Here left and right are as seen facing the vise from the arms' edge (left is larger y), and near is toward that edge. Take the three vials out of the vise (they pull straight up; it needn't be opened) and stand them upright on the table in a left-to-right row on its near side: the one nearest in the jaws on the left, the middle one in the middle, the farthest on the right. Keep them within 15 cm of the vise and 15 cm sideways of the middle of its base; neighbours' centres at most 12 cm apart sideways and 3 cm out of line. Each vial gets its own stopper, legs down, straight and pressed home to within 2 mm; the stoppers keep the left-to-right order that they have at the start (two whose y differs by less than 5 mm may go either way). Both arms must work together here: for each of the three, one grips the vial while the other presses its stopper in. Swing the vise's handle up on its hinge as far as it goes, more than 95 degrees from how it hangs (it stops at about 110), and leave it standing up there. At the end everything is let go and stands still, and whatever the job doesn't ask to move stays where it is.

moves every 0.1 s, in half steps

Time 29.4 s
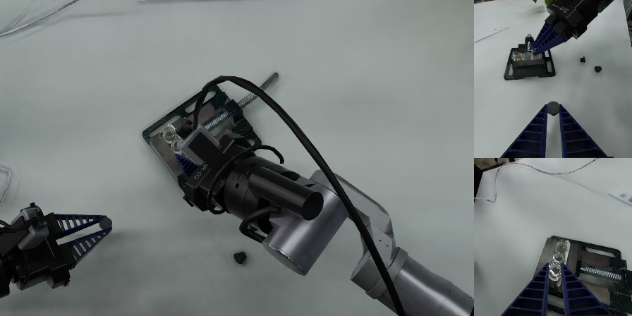C575 R479734319434557549560500580019e575684243 L454735290582537544549495413018e394653220

R492452503e511488515
R496482502e507492511
hold
hold
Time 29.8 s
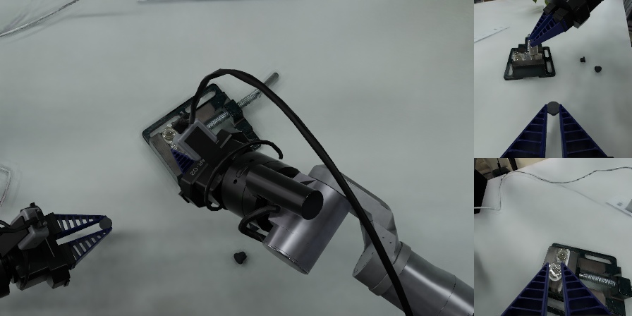C575 R478730319433556549559500580019e576683244 L454735290582537544549495413018e394653220

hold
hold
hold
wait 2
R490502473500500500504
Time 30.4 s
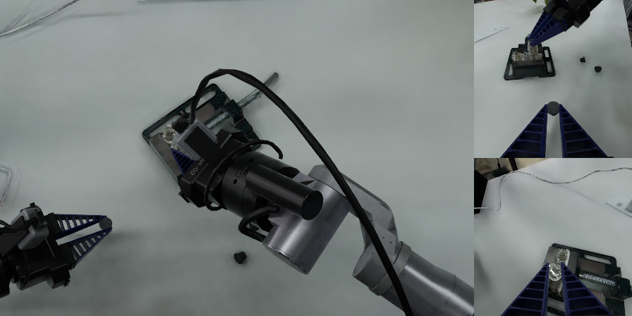C575 R478730319433556550560500580017e575684244 L454735290582537544549495413018e394653220

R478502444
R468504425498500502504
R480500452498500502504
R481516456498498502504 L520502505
